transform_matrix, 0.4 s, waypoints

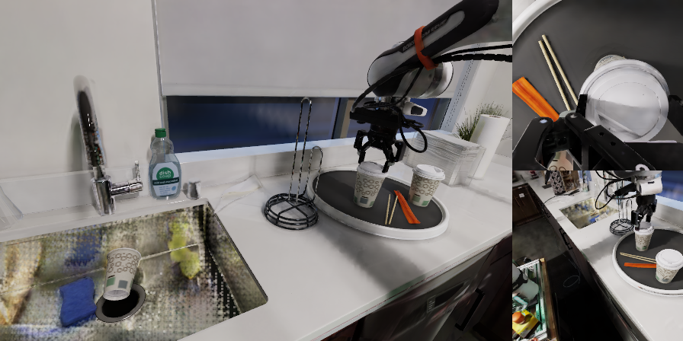R 648 -68 151, 0 1 -100, 96 29 0, 74. Camera 112 534 421, 85 -34 -40, -34 -94 7
matrix: -0.289 0.957 0.002 0.648 0.957 0.289 0.009 -0.068 0.008 0.005 -1.000 0.151; gripper: 0.074

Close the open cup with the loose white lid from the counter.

matrix: -0.286 0.958 0.000 0.648 0.958 0.286 0.017 -0.068 0.016 0.005 -1.000 0.151; gripper: 0.086
